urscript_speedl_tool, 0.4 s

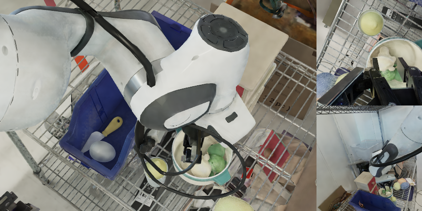R 60 805 333, -7 100 -6, 9 7 99, 35. Camera 917, 0 88 47, 100 0 0

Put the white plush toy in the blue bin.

speedl(in_tool([0.001, 0.002, 0.000, -0.01, 0.00, 0.01]), a=5)
rq_move(154)
